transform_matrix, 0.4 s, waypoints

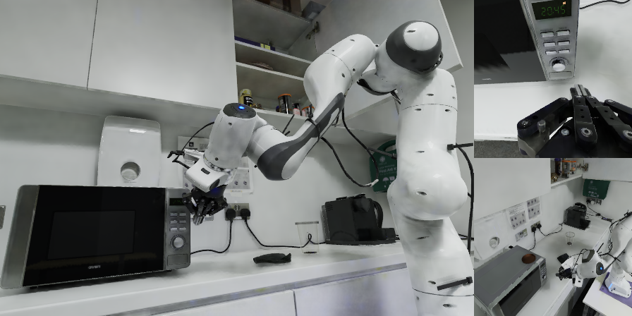R 338 425 150, 77 9 -63, 2 -99 -12, 0. Camera -351 599 124, 88 -39 27, -39 -92 -5
matrix: 0.635 0.018 0.773 0.338 -0.080 -0.993 0.089 0.425 0.769 -0.118 -0.629 0.150; gripper: 0.000

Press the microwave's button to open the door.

matrix: 0.483 0.171 0.859 0.358 0.021 -0.983 0.184 0.438 0.875 -0.071 -0.478 0.106
